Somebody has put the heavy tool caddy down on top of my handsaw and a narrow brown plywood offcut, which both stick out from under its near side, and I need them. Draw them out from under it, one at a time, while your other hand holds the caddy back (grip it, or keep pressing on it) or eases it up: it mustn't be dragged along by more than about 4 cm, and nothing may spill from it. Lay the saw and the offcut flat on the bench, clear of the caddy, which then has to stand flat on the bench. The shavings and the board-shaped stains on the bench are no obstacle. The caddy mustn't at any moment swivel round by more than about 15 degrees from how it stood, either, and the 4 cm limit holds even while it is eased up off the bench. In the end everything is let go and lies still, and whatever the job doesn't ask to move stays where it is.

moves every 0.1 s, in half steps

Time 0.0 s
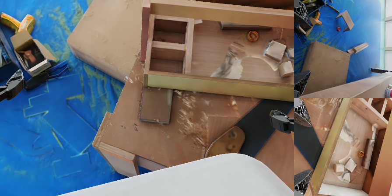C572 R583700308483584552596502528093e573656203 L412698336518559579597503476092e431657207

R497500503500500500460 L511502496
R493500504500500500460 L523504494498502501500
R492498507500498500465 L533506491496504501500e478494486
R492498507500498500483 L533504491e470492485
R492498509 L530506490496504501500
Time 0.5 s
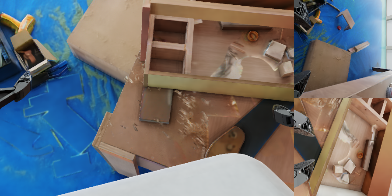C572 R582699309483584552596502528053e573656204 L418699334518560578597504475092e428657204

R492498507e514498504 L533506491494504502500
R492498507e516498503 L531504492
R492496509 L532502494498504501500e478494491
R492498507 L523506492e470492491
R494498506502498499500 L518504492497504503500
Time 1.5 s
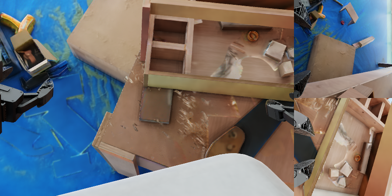C572 R578699312483584552596502530053e575656206 L431701331520565574596504471092e424655202

R491496510500498500500 L535506490496504501500
R491496510 L533504491496504501500
R494498506 L523502494
R493500504500498500500 L522500497e487496500
R492500507 L526502496498502501500e486496503
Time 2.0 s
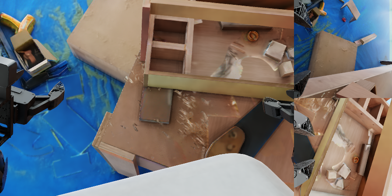C572 R576699314482584551595502531053e576656208 L437702329521567572595504469092e423655202

R491498510 L530504490496504501500
R492498509502498499500 L531504492
R492498509 L532502496498504501500
R490498508 L534504493e496500508
R488498508 L532500494496504501500
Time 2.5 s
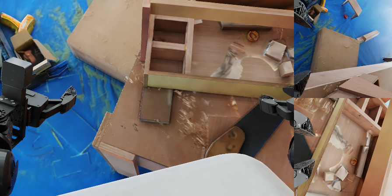C572 R574698316481583552595501532053e575656209 L444704327522569569594503467092e423655203

R491498510500498500500 L531502492
R494500506 L523498499
R494500506 L524502496498502501500
R492498507 L528502495
R490498508 L534500495498504501500
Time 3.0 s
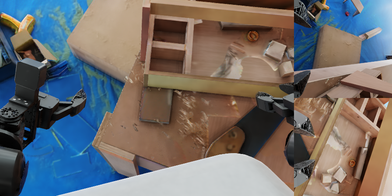C572 R572698317481584552595502532053e575656211 L450705325522571567594504465092e424656204

R490498508500498500500 L534502493e493500511
R490498508 L530502494498502501500e493500511
R491498510 L529504492496504501500
R492498509500498500500 L532502494
R492498509 L534500495498504501500
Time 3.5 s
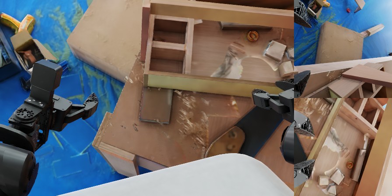C572 R570698319480584551594502533053e575656213 L457706323523573565593503463092e424656206

R494498506 L524500496
R493500504502498499500 L525498498498502501500
R492500507 L526502496
R491500505500498500500 L534502495498502501500e500502513
R490498508 L534502493496504501500e496500514
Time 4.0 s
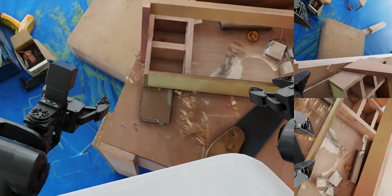C572 R568698320480583551594501535053e574657214 L464707322523574563592503462092e426656208

R491498510499498498500 L529502492
R491498510 L530502494498502501500
R490498508500498500500 L533504491496502499500
R492498507 L534504493496504499500
R494500506 L520502497e496500512
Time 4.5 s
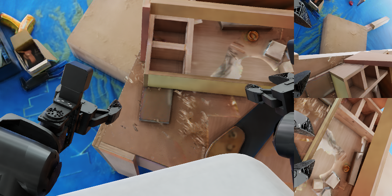C572 R566698322479584551593501536053e575657217 L471707320525576560591502459092e428657210

R494500506499496498500 L520504496
R492498507 L521504495499502503500
R490498508e495500510 L531506492496504501500
R490498508500496500500 L534504493
R487498506 L532504494496502501500
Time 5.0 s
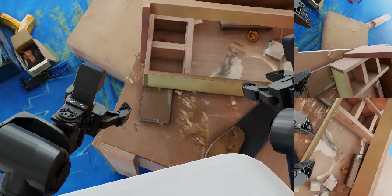C572 R564698323479584550593501538053e575656219 L477708319525578558591503458092e430658212

R490498508499496498500 L533506491e503500516
R490498508 L532504494498504501500e499500517
R491498510499496498500 L527506493
R494498506 L520504496498502501500
R493500504499496498500e492502507 L523504492496502501500
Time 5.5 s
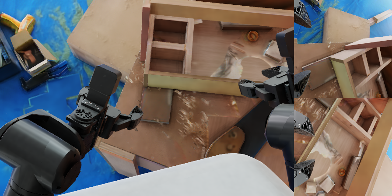C572 R563697325479584549592500540053e575656221 L483709317526579556590502456092e432658214

R491500505499494498500e492500509 L525504494
R485500507497494499500 L531504492498504501500e501500516
R490498508499494498500 L530506490496504501500e496498518
R492498509499494498500 L525504494496504501500
R492500507499494498500 L529504492
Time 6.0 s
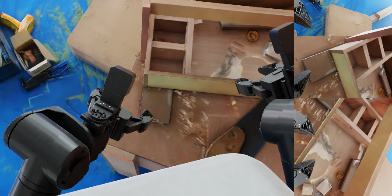C572 R561697326478585547589499545053e575656224 L490711315526581553589502454092e433658218

R490498508499494496500 L533504491498504501500
R487498506497494497500 L532506489
R491498505 L521504495498502501500
R495498504499494498500e492502507 L521504493496502501500e494498519
R493500504499492496500e494500508 L525504494496504501500e493498523
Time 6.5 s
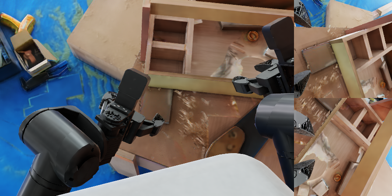C572 R558697327477587544587497549053e576655227 L496711313527582550588501452092e436658220

R491502505497492497500 L525504494
R491498505497492497500 L527504491498504501500
R494498506498492494500 L532506487
R491500505498490494500 L530506490498504501500
R491500505496490495500e496498514 L532506489e497496522
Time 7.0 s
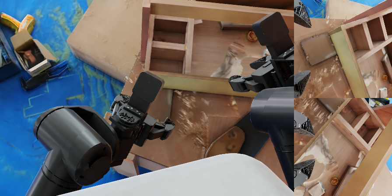C572 R557697328478589540583496556053e578654230 L503712310528583548586501449092e438658222

R493498504499492496500e489500510 L521502495498504501500e487496525
R489500504497492497500 L515506495
R490502501496488495500 L521504493499504503500
R494500506496486493500 L531506485e503498520
R493500504496486493500 L530504490498504501500e498496524
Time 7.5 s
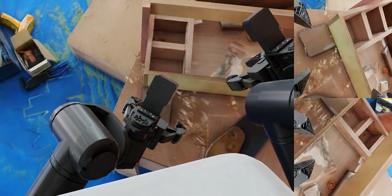C572 R555698329477591536578495562053e579653234 L509713308529584547585500447092e438658226

R493498504497488492500e502494518 L524508490496506501500
R494500502496486493500e501496515 L524506490
R492502501494486494500 L530504488498504501500
R494500502495486491500 L530504488498506501500e496494525
R494500502497486491500 L530504488e489492529
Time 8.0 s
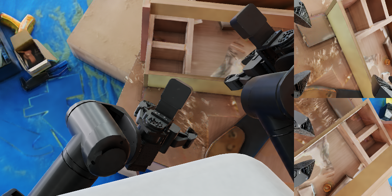C572 R553698329480594529569493572053e581651239 L516714306530585544583499444092e439657230

R496500501497488492500 L518508492499504503500
R498500501496488493500 L523508486499506503500
R498500501496486493500 L527504487498506501500
R498500501495486491500 L531504485498506501500e496494525
R497502499495486491500 L529504486500506500500e491492528
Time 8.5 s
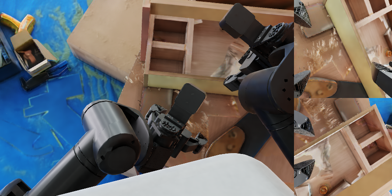C572 R552698329483596522559492580053e584648242 L523715302532585541580499440092e440656234

R498500501496486493500 L520508489501506502500
R497500499496486493500e520482521 L520508485498506501500
R497500499496486493500e523480524 L527504485500506500500
R500500500495486491500 L528504484500508500500e498492524
R500500500495486491500 L528504482500508500500e494490527
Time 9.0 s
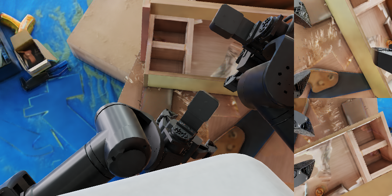C572 R551699328486598516549493587053e588644247 L529716299534585539577499436092e440655238

R497500499496488493500 L518506490501506502500
R500502500496488493500 L522506484500506500500
R500502500495486491500e519476525 L526504483500508500500
R499500498495486491500e522470528 L525504481500508500500e504494518
R501498502497486491500 L526504483500508500500e503492520
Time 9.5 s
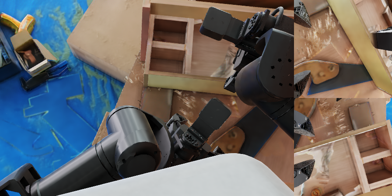C572 R551699327491599510538494592053e590640252 L535717295536585538573499432092e441654241

R498500501496488493500 L520508485501506502500
R497502499496488493500 L520506485501506502500
R499500498496488493500e515474525 L524504484500508500500
R499500498496488493500e517470526 L523504486502506499500
R503496503497488492500 L519504487502506499500
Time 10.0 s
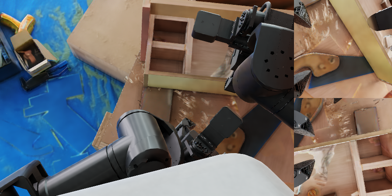C572 R550699327496600505528496596053e592635257 L540719292538585536569500428092e443653243

R500500500498490494500 L518502485e500492519
R501502497496492495500 L515502489500504500500e499490522
R499502498496494495500e511476520 L508504493
R500500500499494496500e512472523 L508506491501504502500
R503496503501492496500 L510504492
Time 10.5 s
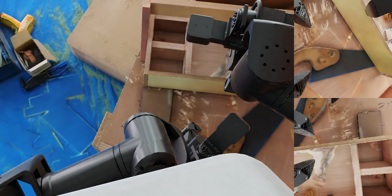C572 R549700326499600503522498598053e594632260 L543719289539585535567500426092e443652245

R501498502499494496500 L512502492500504500500
R498500501497494497500 L511502494e499492517
R498500501497494497500e506480517 L511502494500504500500e497492518
R497500499499494496500e508476516 L505504496
R503496503501496496500 L504504494
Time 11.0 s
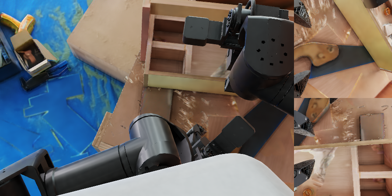C572 R549700326501600501517499599053e594628263 L545719288540585534565499424092e444651247

R500498500499496498500 L506502494500502500500
R500500500497496499500 L510502492
R501500497497494497500 L509502495502504499500e501492515
R502500499499494496500e505478515 L511502494e499492517
R500500500499494496500e504476518 L504504494
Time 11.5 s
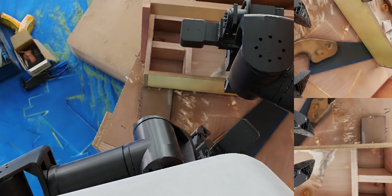C572 R549700326503600500513500599053e595626265 L548720286541584534564500423092e444650249

R503496501499496496500 L504504492499504503500
R500500500499496498500 L508502493
L506500498
hold
hold
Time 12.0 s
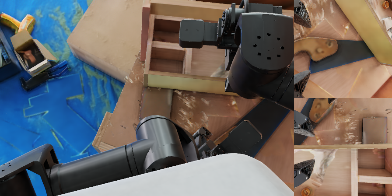C572 R549700326505600499511500599053e595624266 L548720285541585533563500422092e445650250

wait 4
R500502500 L503502501
R499506498 L503506503
R499510496 L502506506
R498512494 L500506506
R498512494e499494504 L502506506
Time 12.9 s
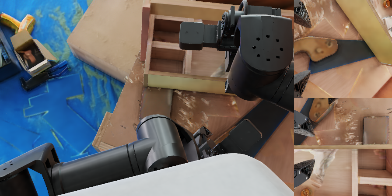C572 R550701326505600500511500599053e595625266 L549721286541585532562499422092e446650250

R496512495e500494506 L502506506
L502504506e496492514
R500504500 L502504506e496492514
R500508500 L500508506
R500510500 L499510504
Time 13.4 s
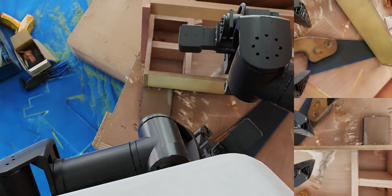C572 R549704325505600500511500599053e595624267 L550723287541585532562499422092e446649252

R497512497 L502508506
R497510499 L504506505
R497510499 L504506505
R497510499498502501500 L504506505502498499500
R496508499 L503504503e497494511
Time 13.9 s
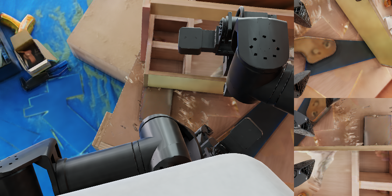C572 R549706325505600499511501599053e594625266 L551724288541585533563499422092e447648252

R496508499 L503506501e498492513
R497510499 L500508506
R497512499 L500510506
R497510499 L504506505
R496510499 L504506505
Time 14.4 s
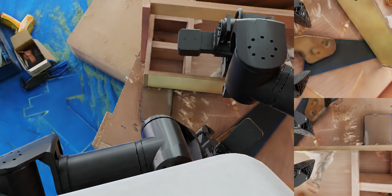C572 R549708325505600499511501599053e593626266 L551726288541585533563500422092e448647254

R496510499 L504506505
R497510499 L504508505
R497508499 L503506503
R497508499500500500475 L503504503500500500486
R496510499500500500475 L504504505500500500486e501492510
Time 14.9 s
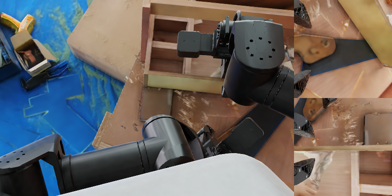C572 R549711325505600499511501599041e593627266 L552728289541585533563499422087e449647254

R497512499500500500481 L504506507502500499489e502492512
R497512499501500502493 L502508506502500499495
R497510499 L503508503
R497506499 L501504504
R499504498500502500472 L501502504500500500460
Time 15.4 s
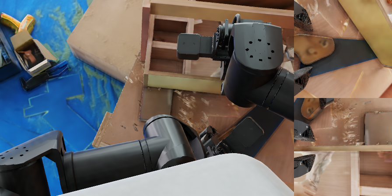C572 R549713325505600499511500599024e592628265 L553729289542585533563499422075e450646256

R497504499500500500472 L501502504500500500460
R498504501500500500481 L499502504501500502460
R497502499498500501490 L499500504503500501460
R497502499500500500490 L499498504502498499460
R500500500500500500490 L500500500500500500460
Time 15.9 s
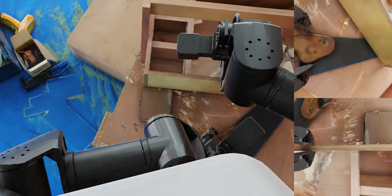C572 R549713325505600499511500599011e592628266 L553729289542585532563499422069e450646256

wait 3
R499488504494500500490
R499474511489500499490
R499466517487500500490
R500464519487500500490
R499460522487500500490
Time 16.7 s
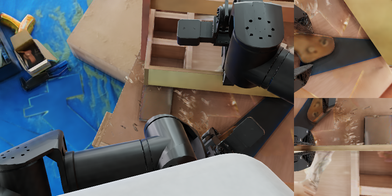C572 R550708327506599489511510599011e590624270 L553729289542585532562499422069e450646256

R499458523489502499490
R498470520
R497482516
R498488513e503486508
R498486513e503486508
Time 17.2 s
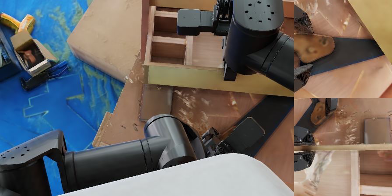C572 R550705328506598483511516598011e587621273 L553729289542585532562499422069e450646256

R498484513
R498486513
R497488511
R497490509
R497492509
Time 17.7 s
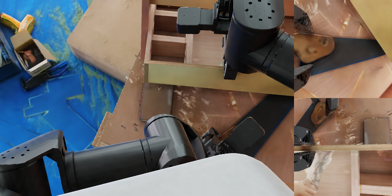C572 R550704329506598484511516598012e587620274 L553729289542585532562499422069e450646256

R498496507
R499498504
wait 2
L472498497500510500490
L441496494500518500490
L423496498502524499490
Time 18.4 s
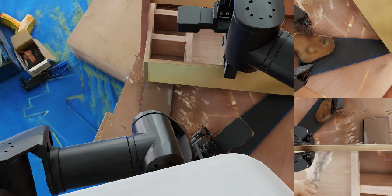C572 R549704329506599484511515598012e587620274 L546729288544585528556499417069e442644258

L425494496502526499490
L429494496501524502490
L430494500500528500490
L431494502502532499490
L446494503502522499490e448474509
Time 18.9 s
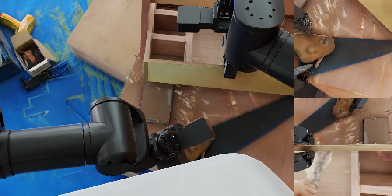C572 R549704329506599484511515598012e587620274 L527729288549585517534499406069e424636264

L450494502500526500490e453472510
L445494499499534498490
L438494510502536499490
L444496508502536499490
L472496503500522500490
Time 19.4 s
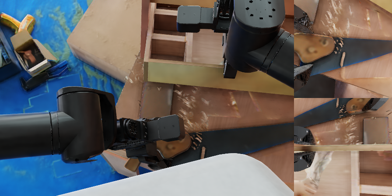C572 R549704329506599484511515598012e587620274 L514729289552585502506499400069e413627267

L474496504500522500490
L474496504499530498490
L475498508500520500490
L480500509500520500490
L486496503499526498490
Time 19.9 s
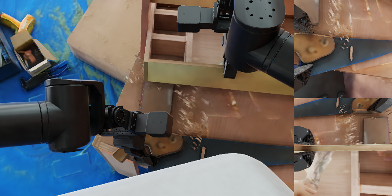C572 R549704329506599484511515598012e587620274 L509729289552585492487498401069e411622270

L483498506502522499490
L487496504502524499490
L490496501499530498490
L492498507500524500490e508498506
L494502506500526500490e515504506
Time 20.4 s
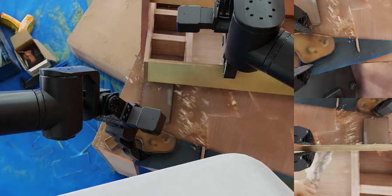C572 R549704329506599484511515598012e587620274 L504729291548586480462499408069e412620272

L498504501499534498490
L500504500499522498490
hold
hold
hold
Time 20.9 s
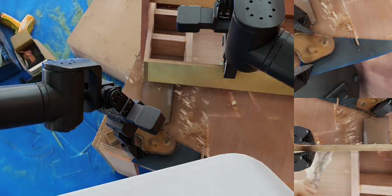C572 R549704329506599484511515598012e587620274 L504729291546585473451499413069e415620273

hold
L500500500500500500514
L500500500500500500510
L500500500500500500509
hold
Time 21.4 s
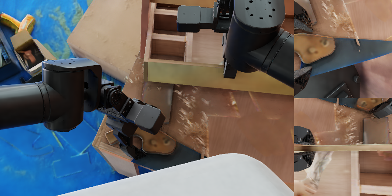C572 R549704329506599484511515598012e587620274 L504729291546585474451499413078e415620273

hold
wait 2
L499486498
L499472498
L500458500500494500500
L503452501500486500500
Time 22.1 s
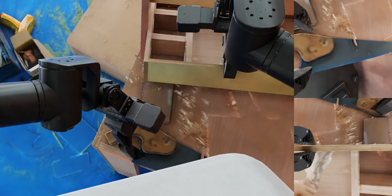C572 R549704329506599484511515598012e587620274 L503724291546585475454499411079e412618273

L504462507500474500500
L504474511500466500500
L504484511499462498513
L505488509499462498513e476520472
L503492509500462500511
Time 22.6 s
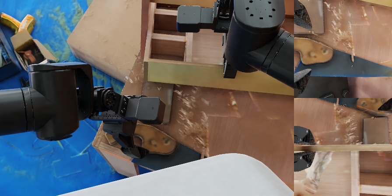C572 R549704329506599484511515598012e587620274 L504719295550586491484499401089e406618269

L505490509499460498505
L506492511497460499500
L504496513497462499500
L505496515499462498500
L503496514499460498500
